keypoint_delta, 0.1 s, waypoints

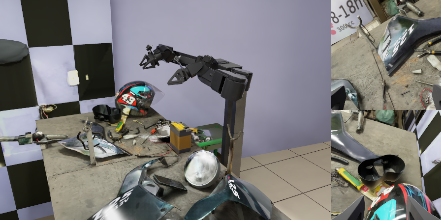R -142 421 1962, -82 50 -29, -47 -28 84, 42. L 25 430 1605, -87 43 -23, -6 38 92, 85. Camera 784, 0 34 94, 100 0 0

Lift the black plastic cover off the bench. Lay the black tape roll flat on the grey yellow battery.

R433540437546563542543565530 L489574564555552537467512564
